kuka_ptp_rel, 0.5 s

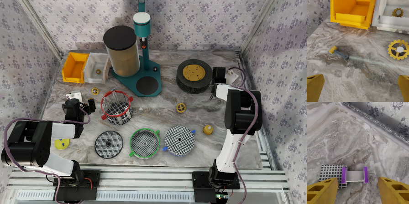R joints -4 117 68 -1 31 31, 476 -426 39, 50 -56 -66, -74 -67 1, 50. L joints -1 91 20 40 -16 -3, 363 354 53, 82 28 -49, 27 -96 -10, 93. Camera -84 -49 877, 48 2 -88, 1 -100 -2

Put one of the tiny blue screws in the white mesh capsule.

R: PTP_REL {A1 0.03, A2 0.09, A3 0.16, A4 -0.01, A5 0.03, A6 -0.02}
R: GRIP(49.6)
